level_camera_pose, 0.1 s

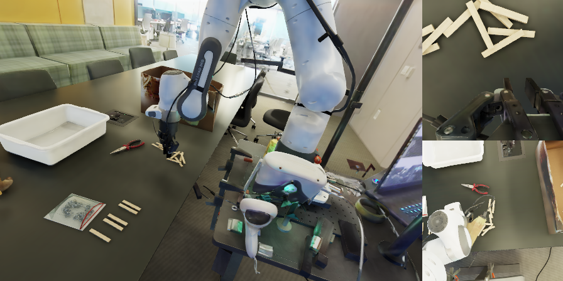R -104 526 730, 1 100 -1, 61 -1 -79, 22. Camera 599, 8 51 86, 99 -16 0
R474631432501600499561499421022

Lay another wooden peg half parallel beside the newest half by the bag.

R476631441500600500571500430021
